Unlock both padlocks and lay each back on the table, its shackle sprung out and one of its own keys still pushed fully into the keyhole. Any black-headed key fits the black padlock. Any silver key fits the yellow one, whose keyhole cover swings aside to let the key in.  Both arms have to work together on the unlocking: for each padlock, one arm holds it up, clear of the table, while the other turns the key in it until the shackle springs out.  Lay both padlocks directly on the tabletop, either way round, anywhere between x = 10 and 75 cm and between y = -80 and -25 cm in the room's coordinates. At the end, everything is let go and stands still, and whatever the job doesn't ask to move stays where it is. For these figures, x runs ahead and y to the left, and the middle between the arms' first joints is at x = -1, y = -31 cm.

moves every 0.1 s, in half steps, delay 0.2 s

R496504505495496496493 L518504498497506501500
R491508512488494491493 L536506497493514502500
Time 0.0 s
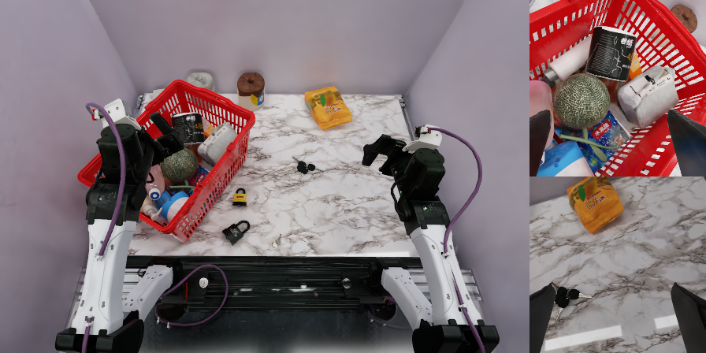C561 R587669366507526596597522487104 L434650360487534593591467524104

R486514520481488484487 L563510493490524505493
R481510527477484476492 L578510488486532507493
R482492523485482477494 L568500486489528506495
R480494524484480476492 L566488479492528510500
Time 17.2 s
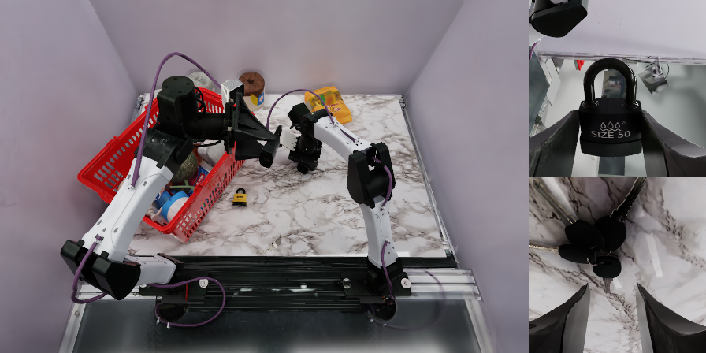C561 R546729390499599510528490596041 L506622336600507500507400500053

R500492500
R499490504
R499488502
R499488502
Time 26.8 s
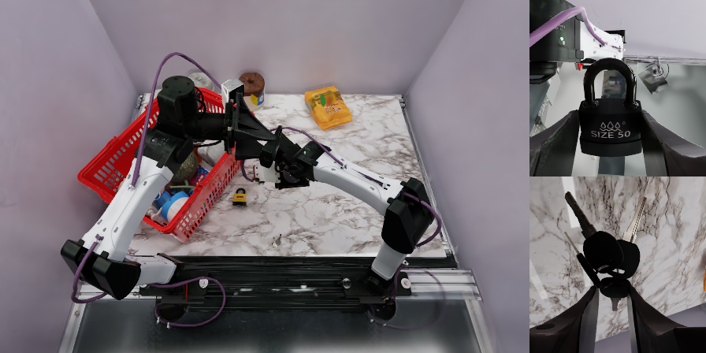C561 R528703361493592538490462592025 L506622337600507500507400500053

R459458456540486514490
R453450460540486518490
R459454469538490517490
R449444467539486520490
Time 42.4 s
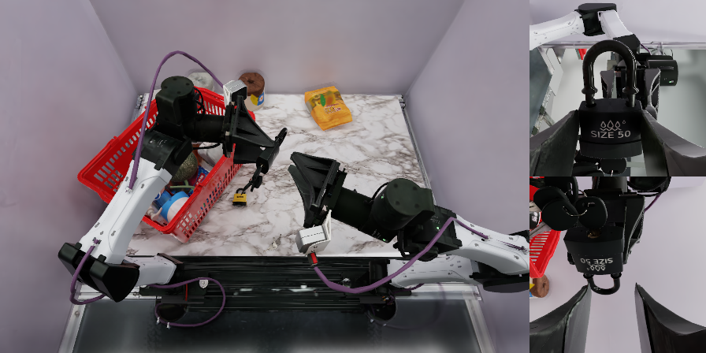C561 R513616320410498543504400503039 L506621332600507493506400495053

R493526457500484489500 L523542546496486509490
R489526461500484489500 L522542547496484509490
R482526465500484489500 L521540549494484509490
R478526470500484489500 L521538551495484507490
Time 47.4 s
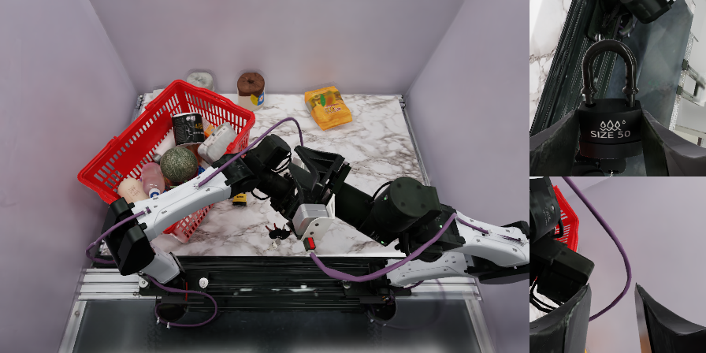C561 R513611321416495554524408529039 L529679314579555474525432432053

L526562500545536516490
L530548505547536512490
L532542511548538510490
L530542516547538512490
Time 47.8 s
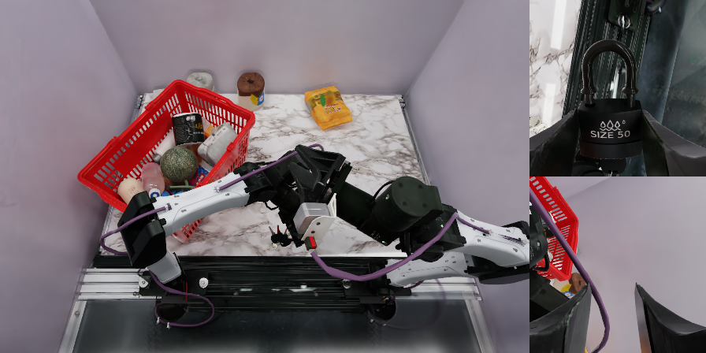C561 R513611321416494554525408529039 L532690311569566472517447417053

L529544520546538514490
L527542530547538516490
L525540536547538518490
L519536550546538520490
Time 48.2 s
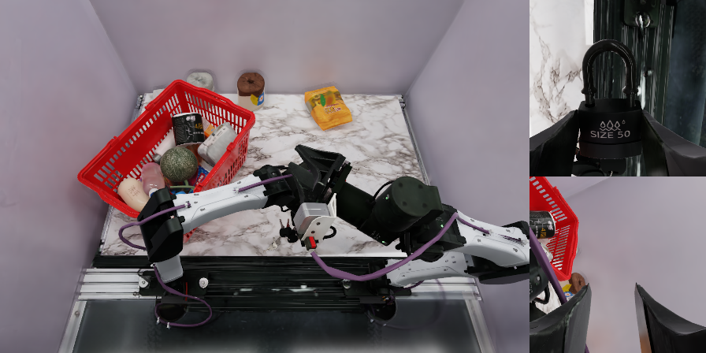C561 R513611321416494554525408529039 L538695312563573475501466406053

L514534563546538525490
L498534581542536530490
L487534594538536534490
L473530573529526531490
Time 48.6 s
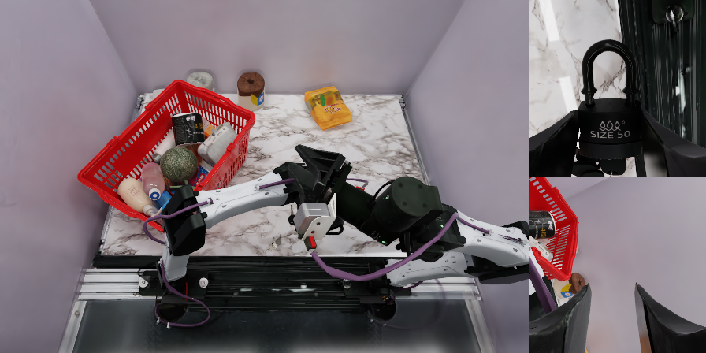C561 R513611321416494554525408529039 L545698318555581480486486402053

L458532580524522533490
L443536585519520538490
L450530577515518534490
L458544569512516530490
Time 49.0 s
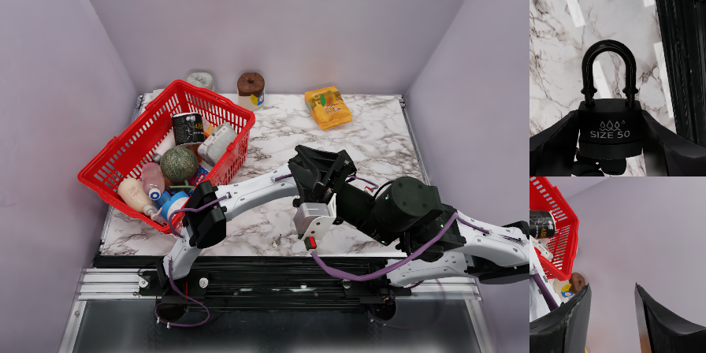C561 R513611321416495554525408530039 L546701328546588485473498404053

L456560551508514533490
L475572525504512527490
L497580507504508523490
L508584497502504518490
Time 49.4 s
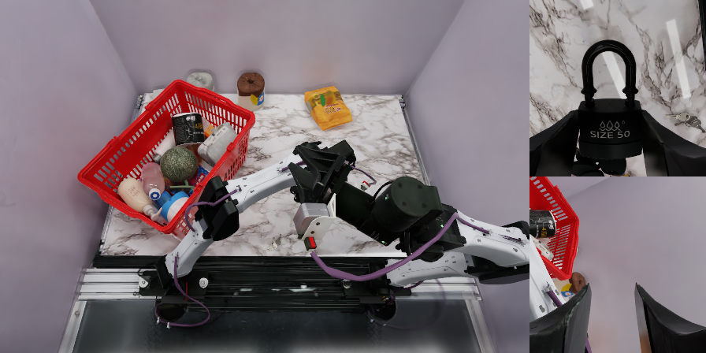C561 R513611321416495554524408530039 L545706338538592488467501406053

L518586492503502514490
L524588488502502512490
L519588484501502513490
L513582488501498513490
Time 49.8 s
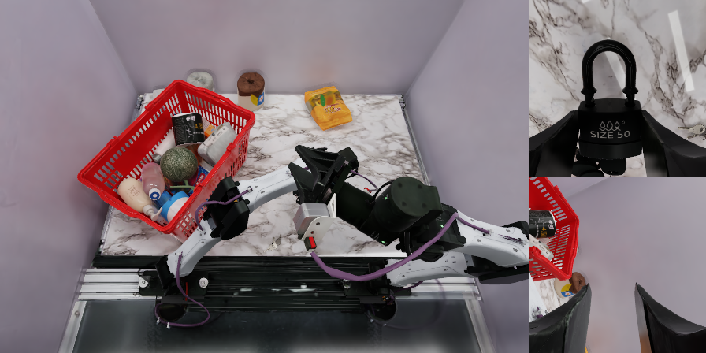C561 R513611321416495554524408530039 L548714339535593488465501406053

L500562496501496513490
L494552498501496513490
L493546497501496513490
L493548497501496513490
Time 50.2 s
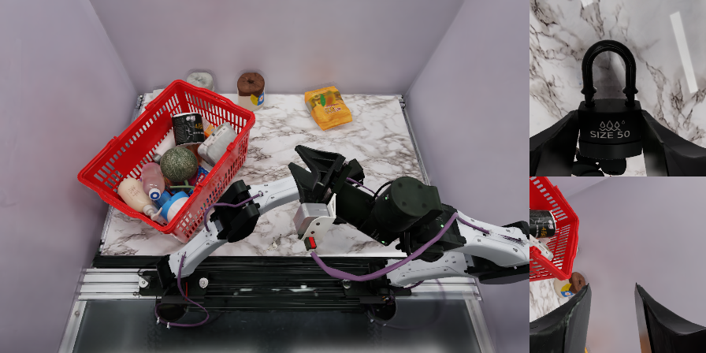C561 R513611321416495554524408529039 L553722336535593487463501407053

L492550493499496514490
L490546494499498514490
L486544497499498514490
L486540499501498513490
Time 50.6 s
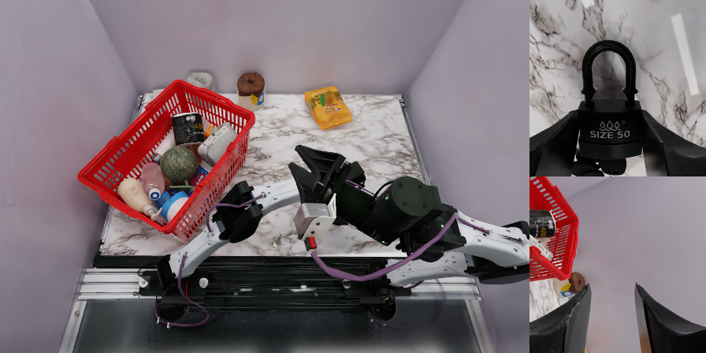C561 R513611321416495554524408529039 L555725336535593488464502407053

L486540499501496513490
L486538497501496513490
L482538497499496514490
L478538496499498514490
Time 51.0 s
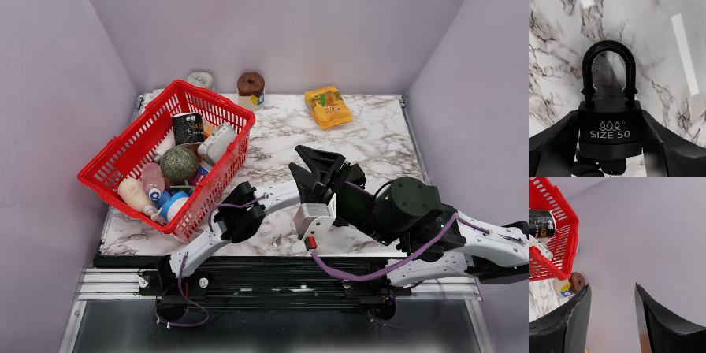C561 R513611321416495554524408529039 L556727336536593488464502407053

L475536497498498516490
L475534497499498514490
L475532497499498514490
L475528497499498514490
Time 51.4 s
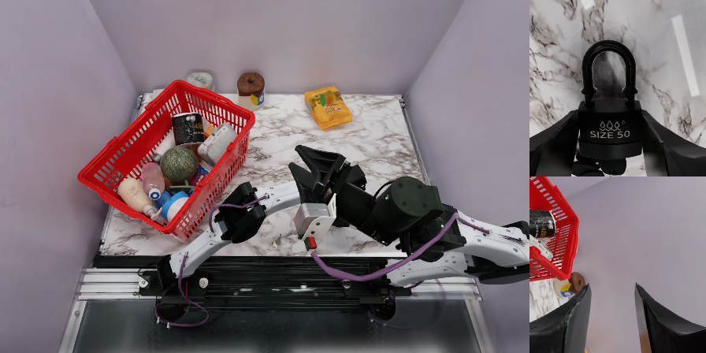C561 R513611321416495554524408529039 L556728336536593488464502407053

L480522496499498513490
L483512495500498511490
L484510496499498508490
L484510496499500508490
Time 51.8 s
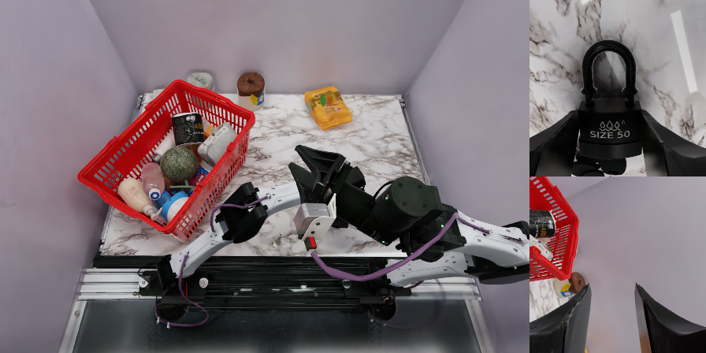C561 R513611321416495554524408529039 L555731336533593488464501407053

L484510496499500508490
L484510496499500508490
L484510496499500508521
L486510497499500508521
L486510497499500508520
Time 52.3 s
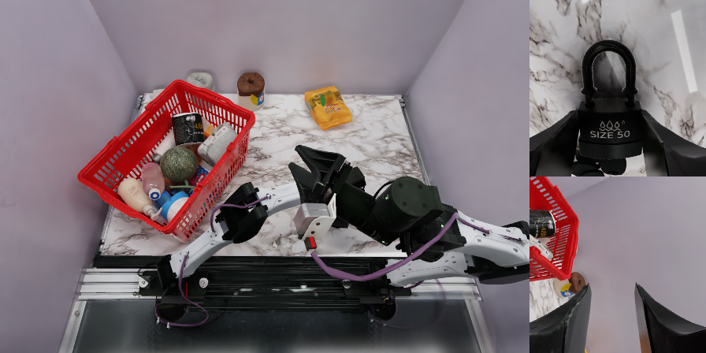C561 R513611321416495554524408529039 L555731336533594489465501406053

L495508496
L503502499
L507498498
L509494499
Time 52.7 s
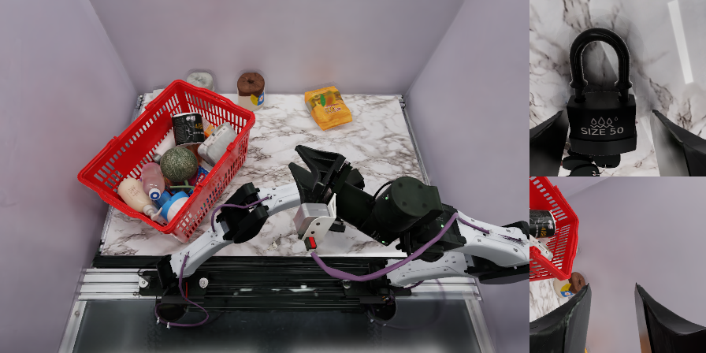C561 R513611321416495554524408529039 L552732336528595488465499406072

L506480500
L506464502
L501434503
L500410504
L497428503
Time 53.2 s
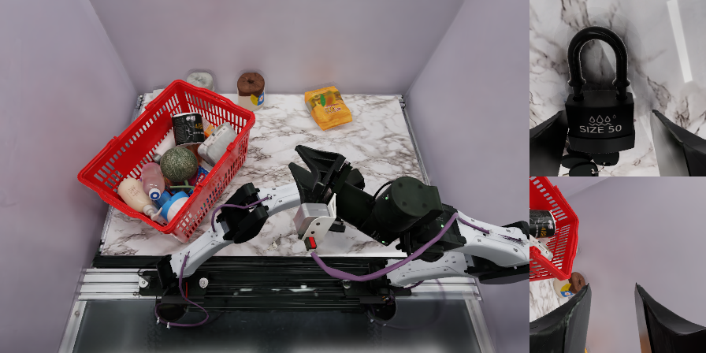C561 R513611321416495554524408529039 L552731335528595488465499406072

L480438492497498501496
L462456481497494507500
L437456469497486512492
L422444463502478512494
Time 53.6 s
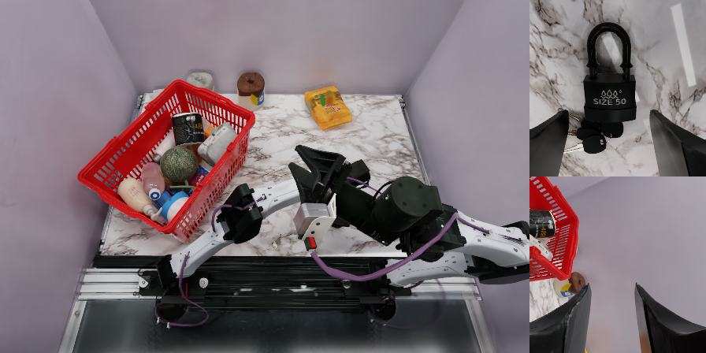C561 R513611321416495554524408529039 L553721336530595489465500406070

L436432471504480506500
L444428478509478499495
L443442482512474498495
L443466486508478501500
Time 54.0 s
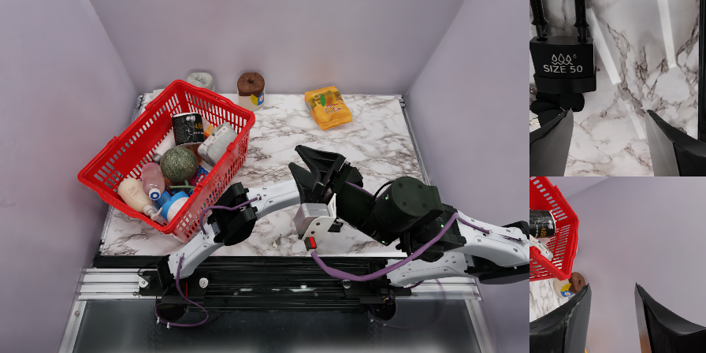C561 R513611321416495554524408529039 L542719330520597489472495404063

L442472488511478500495
L445472491512476496495
L451474494510480495500
L445468498512478492494
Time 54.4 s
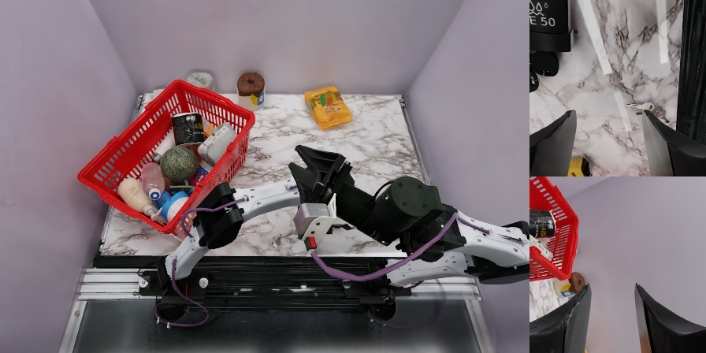C561 R513611321416495554524408529039 L532717326515599492482495402057

L444468501513476488495
L444474501511478489500
L437470507511476487495
L438468514511474483495
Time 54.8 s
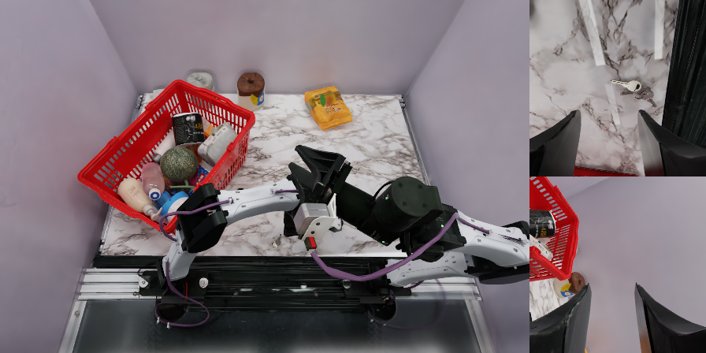C561 R513611321416495554524408529039 L521717323512599496491497400050

L434472519511474483500
L434456530511470477495
L442442539512468468495
L451442537512472468500
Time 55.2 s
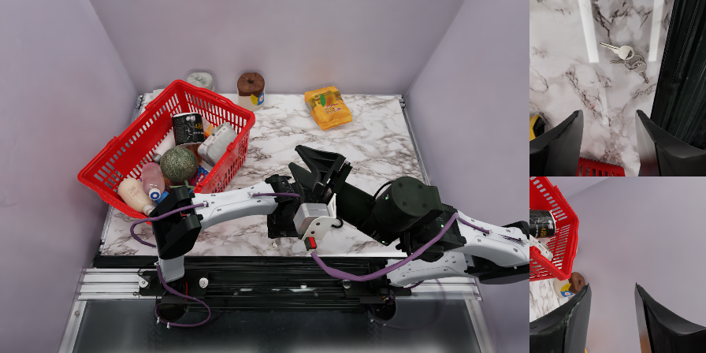C561 R513611321416495554524408529039 L510714322515599499500499400045

L466428536511472466494
L483416532512472464495
L490422526509476467500
L492414520509474467500
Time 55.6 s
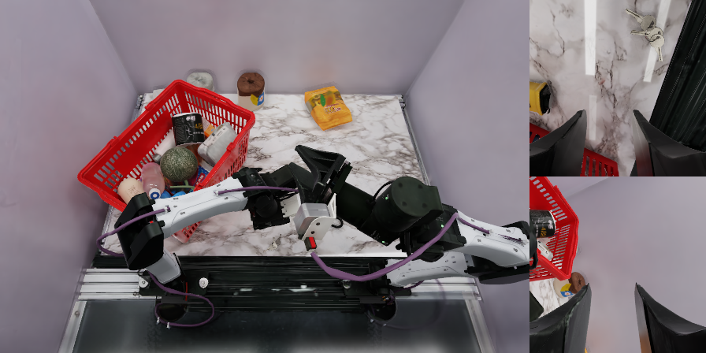C561 R513611321416495554524408529039 L501706326526596507514504401038

L495406517507474466500
L496398516507474466500
L494384515508474464500
L489378511508474462500
